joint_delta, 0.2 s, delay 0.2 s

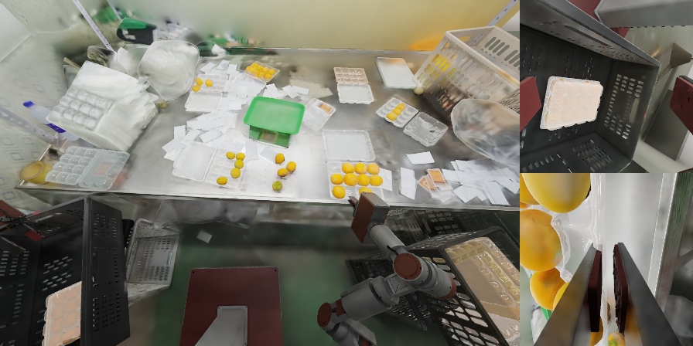R joints 119 -84 -53 -114 14 98 62, 534 -541 125, 76 -8 -65, -65 6 -76, 6. L joints -138 -45 114 -65 -90 134 27, 398 591 167, -52 -50 -70, -51 -48 72, 84. Camera 333 -175 764, 46 -1 -89, -2 -100 0

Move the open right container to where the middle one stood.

R471491465459514512541494 L500500500500500500500499
